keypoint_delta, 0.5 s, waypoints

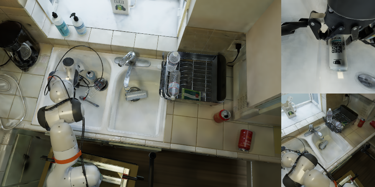R -518 1510 572, -19 98 1, 97 19 -18, 74. Camera 1289, 0 96 29, 100 0 0

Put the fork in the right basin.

R516425482499498482492499501
